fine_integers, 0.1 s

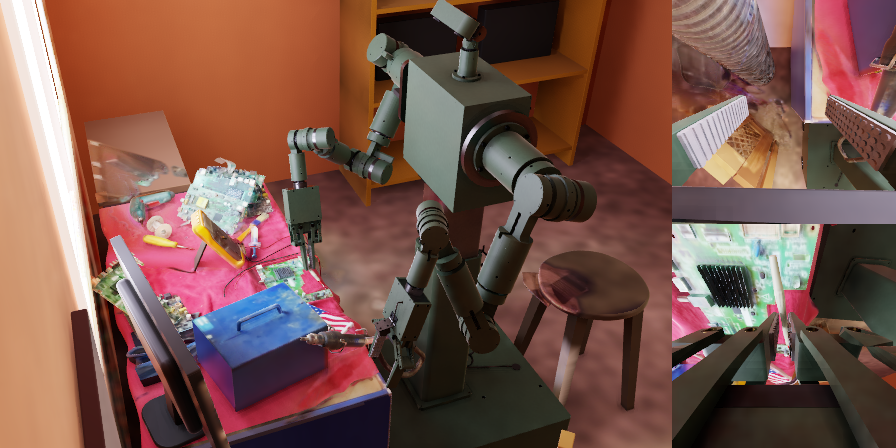R 381 -91 36, 5 41 -91, -100 -5 -7, 10. L 394 440 132, 29 1 -96, 0 -100 -1, 85. Camera 879 1468 1289, -29 -77 -56, -94 35 0
38105,-9082,3607,-20260,18998,3604,1026,39365,44013,13176,-30992,28,-4600,8520

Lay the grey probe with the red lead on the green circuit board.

38068,-9117,2448,-19978,19120,3802,0,39365,44013,13176,-30992,28,-4600,8520
